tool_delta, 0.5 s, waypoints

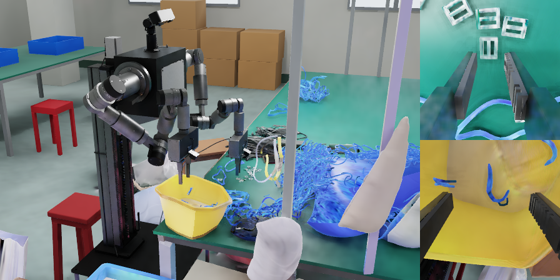R -94 707 1538, -1 100 0, -39 0 -92, 55. L 124 831 1873, 0 100 0, -31 0 -95, 21. Camera 869, 0 34 94, 100 0 0

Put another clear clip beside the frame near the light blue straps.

R500500500 L498500524500500501499
